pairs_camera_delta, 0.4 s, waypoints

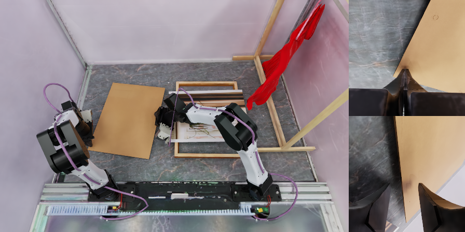R -77 4 1068, -65 27 71, -74 -44 -51, 42. L -403 132 1016, -2 40 92, 98 -16 9, 0. Camera 952, -3 -50 -87

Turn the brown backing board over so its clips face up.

R: position x=-18 y=-3 z=-1 rotation rx=+0.3 ry=-3.4 rz=+1.5 grip=+1 | L: position x=+5 y=+16 z=+9 rotation rx=-1.6 ry=+0.3 rz=+0.1
